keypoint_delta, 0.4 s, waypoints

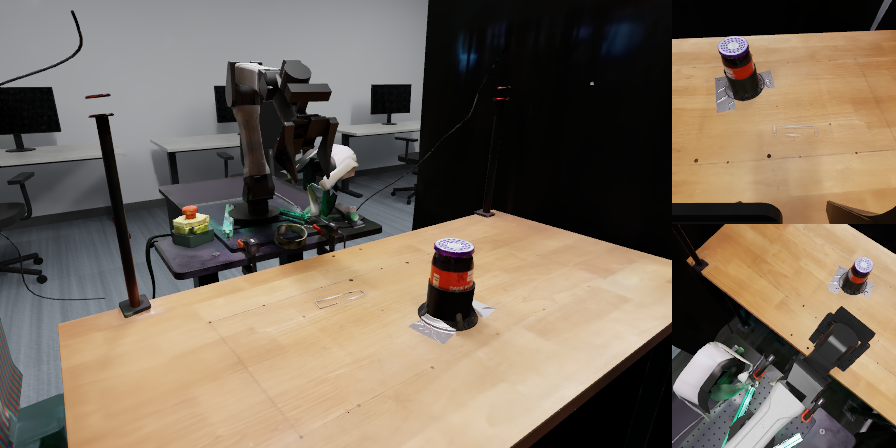R -53 193 873, 39 62 -68, -86 0 -50, 73. Camera 400, 0 33 95, 100 0 0

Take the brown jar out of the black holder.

R603619406539396479548397464
